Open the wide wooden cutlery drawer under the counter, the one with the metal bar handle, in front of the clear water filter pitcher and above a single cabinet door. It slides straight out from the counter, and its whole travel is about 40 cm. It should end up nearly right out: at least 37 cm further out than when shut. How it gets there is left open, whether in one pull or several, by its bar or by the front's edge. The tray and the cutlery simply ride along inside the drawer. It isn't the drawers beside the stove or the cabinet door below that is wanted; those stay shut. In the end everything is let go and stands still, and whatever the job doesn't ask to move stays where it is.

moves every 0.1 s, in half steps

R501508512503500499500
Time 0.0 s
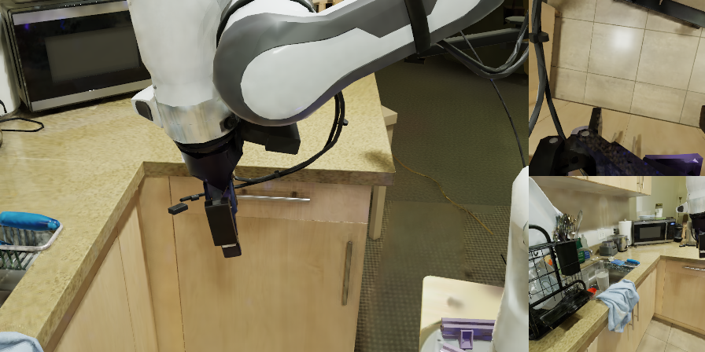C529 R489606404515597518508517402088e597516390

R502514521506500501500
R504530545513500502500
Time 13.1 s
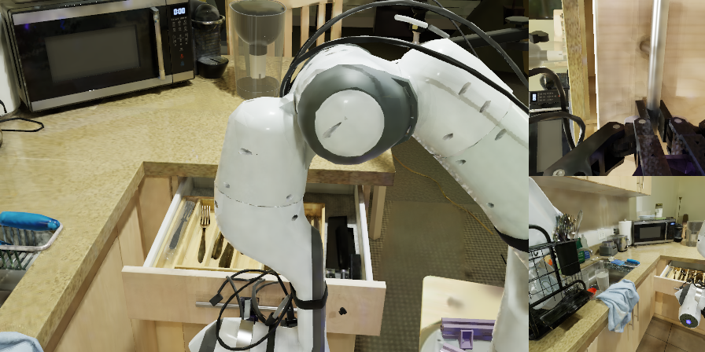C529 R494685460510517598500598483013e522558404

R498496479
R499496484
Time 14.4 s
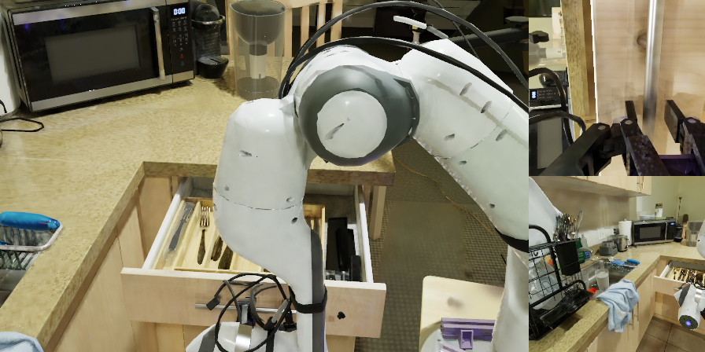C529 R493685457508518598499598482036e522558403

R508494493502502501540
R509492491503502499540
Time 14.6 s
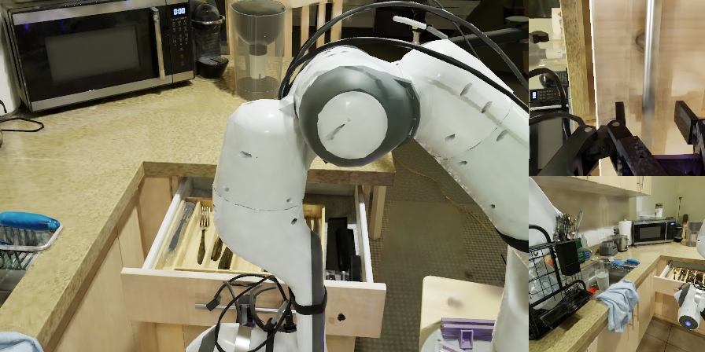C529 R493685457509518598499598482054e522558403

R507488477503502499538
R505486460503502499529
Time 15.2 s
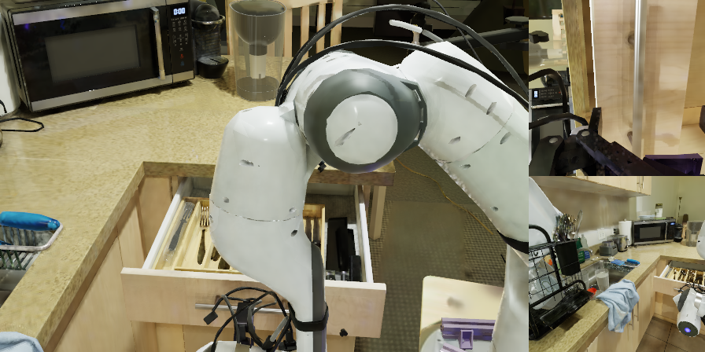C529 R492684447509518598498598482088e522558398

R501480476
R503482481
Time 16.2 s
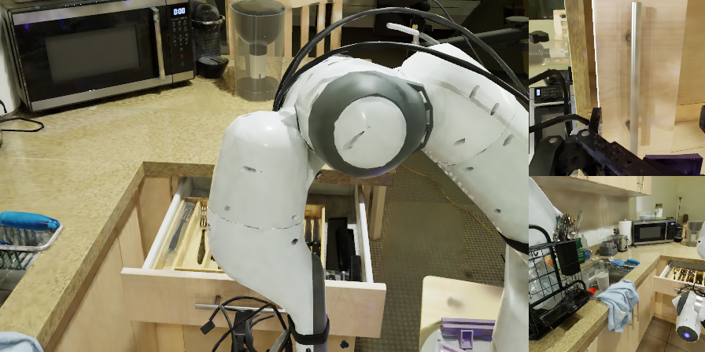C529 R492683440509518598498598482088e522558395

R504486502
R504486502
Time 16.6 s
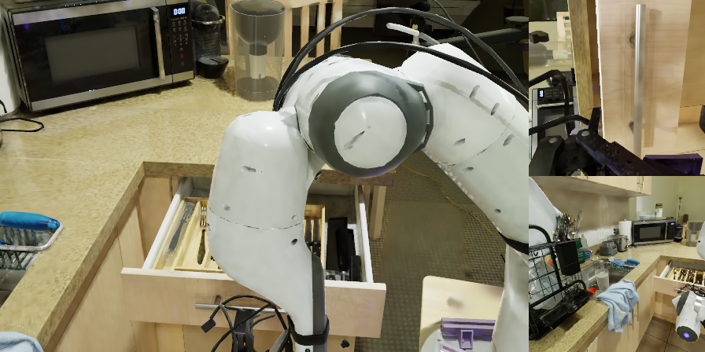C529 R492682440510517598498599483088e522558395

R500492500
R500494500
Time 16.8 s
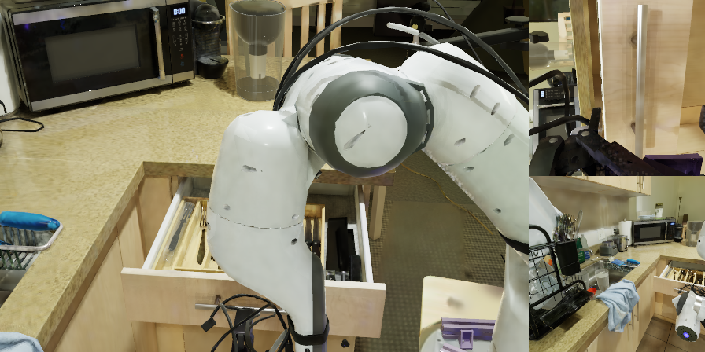C529 R492681440510516598498599484088e522557395

hold
hold
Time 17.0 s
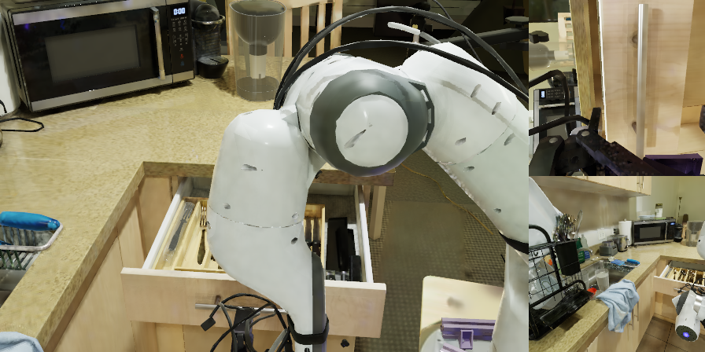C529 R492681440510517598498599484088e522557395

hold
hold
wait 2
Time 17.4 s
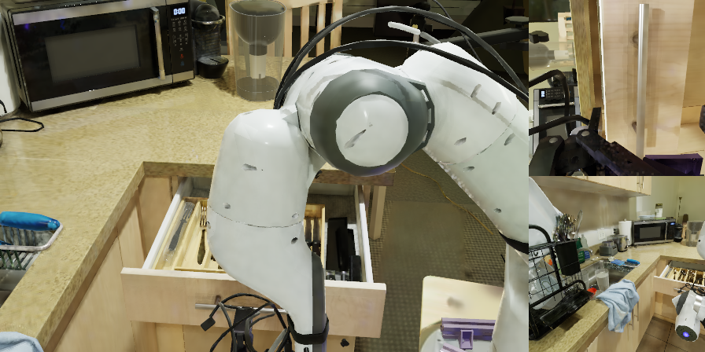C529 R492681440510517598498599484088e522557395

hold
hold
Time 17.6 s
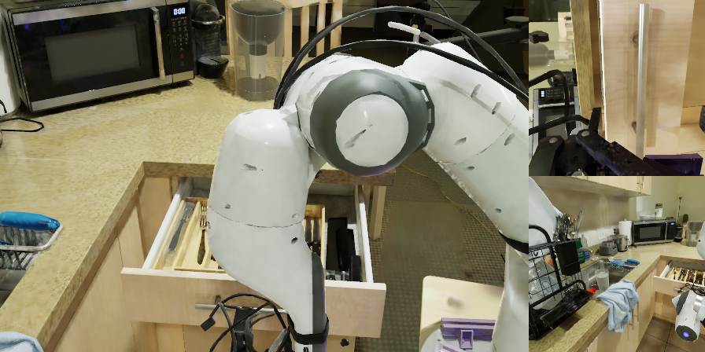C529 R492681440510516598498599484088e522557395

hold
hold
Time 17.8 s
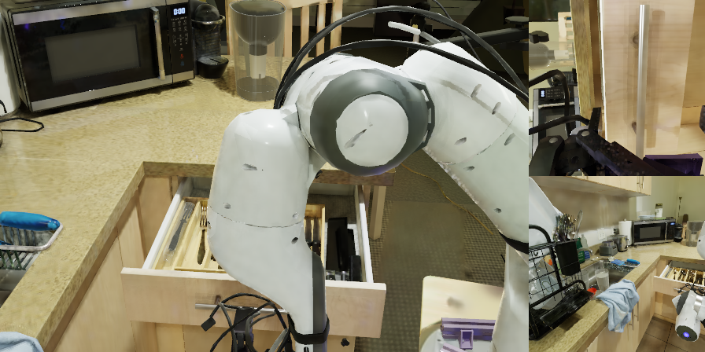C529 R492681440510516598498599484088e522557395

hold
hold
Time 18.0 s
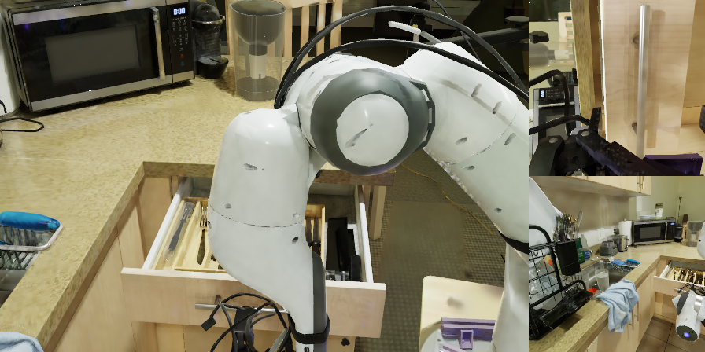C529 R493681440510516598498599484088e522557395

hold
hold
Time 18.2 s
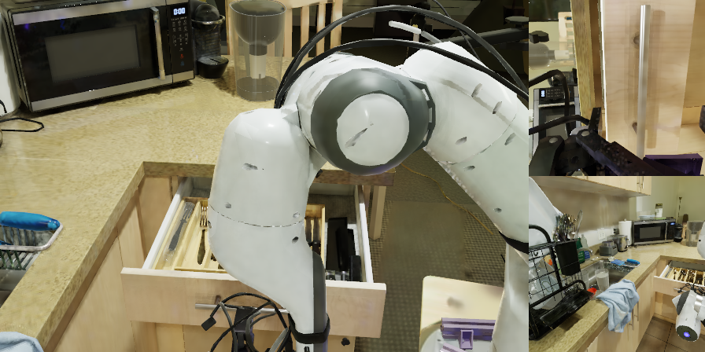C529 R493681440510516598498599484088e522557395

done
